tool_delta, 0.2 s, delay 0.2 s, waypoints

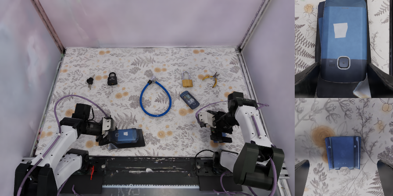R 313 877 324, -32 95 0, 4 2 100, 85. L -166 872 313, 85 52 5, 5 1 -100, 57. Camera 950, -2 86 50, 100 2 0

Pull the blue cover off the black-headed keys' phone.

R574537496495531555499 L549487479500501501459
